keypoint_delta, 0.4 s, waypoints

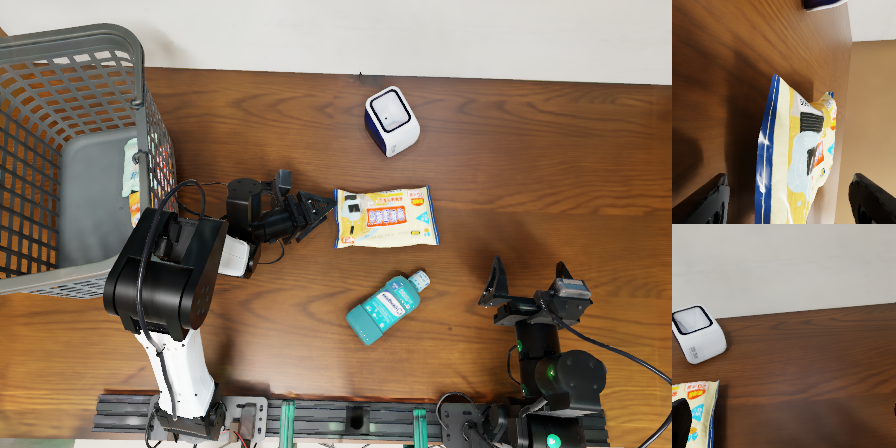R 313 630 165, 9 9 99, 100 3 -9, 97. L -11 767 315, 85 35 40, 36 -93 6, 56. Camera 819, 1 94 35, 100 -1 0

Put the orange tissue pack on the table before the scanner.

R500500500500500500500500500 L484398482491527516469526509
